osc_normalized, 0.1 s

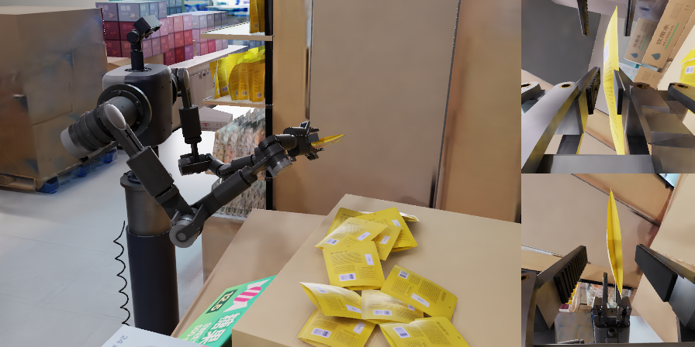R 618 -24 473, 43 88 -22, 28 -35 -89, 59. L 575 44 431, 90 -24 37, 27 -37 -89, 16. Camera 615 -1772 988, -10 93 -34, 99 11 0

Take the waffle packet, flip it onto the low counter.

[0.007, 0.019, -0.002, 0.000, 0.000, 0.000, -0.57, 0.000, 0.000, 0.000, 0.000, 0.000, 0.000, 0.69]
